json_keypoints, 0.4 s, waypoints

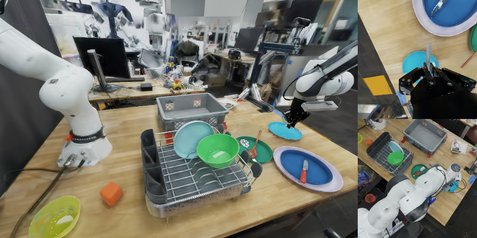R 617 -210 81, -2 -6 -100, 25 97 -6, 15. Camera 170 565 528, 81 -24 -54, -27 -96 2
{"arm": {"points": [619.8, -203.0, 200.3, 612.5, -226.8, 81.7, 621.2, -192.9, 79.5]}}

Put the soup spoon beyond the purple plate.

{"arm": {"points": [610.8, -158.8, 197.7, 609.2, -190.5, 81.5, 603.1, -171.4, 78.2]}}
